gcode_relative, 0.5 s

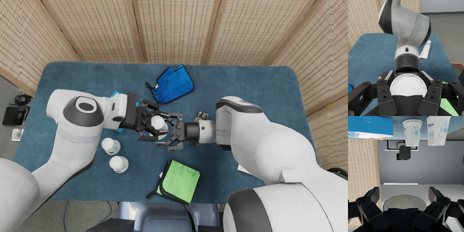R 453 61 174, -8 100 0, -100 -8 0, 85. L 454 32 267, 7 -87 -49, -100 -7 -1, 46. Camera 251 -3 873, 36 1 -93, 8 -100 2

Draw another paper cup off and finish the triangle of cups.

T1 G91 G1 X0.0 Y0.0 Z0.0 A0.0 B0.0 C0.0 S84.6
T2 G91 G1 X0.1 Y0.1 Z-0.9 A0.0 B0.0 C0.0 S46.0
